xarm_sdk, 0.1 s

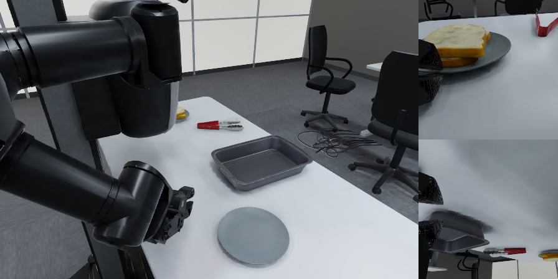R 59 -216 113, 62 63 -47, 33 34 88, 20. L 174 582 19, 84 -9 -53, -53 6 -85, 5. Camera -149 -746 624, 39 78 -49, 89 -45 0
right.set_servo_cartesian([58.7, -216.2, 113.2, 118.4, 0.1, 135.6])
right.set_gripper_position(182)
left.set_servo_cartesian([173.7, 582.0, 18.7, -122.3, 0.0, -96.2])
left.set_gripper_position(42)

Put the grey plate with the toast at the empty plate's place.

right.set_servo_cartesian([56.5, -157.7, 129.8, 115.8, -0.3, 137.8])
left.set_servo_cartesian([171.8, 581.4, 16.0, -122.9, -0.2, -96.3])
left.set_gripper_position(0)
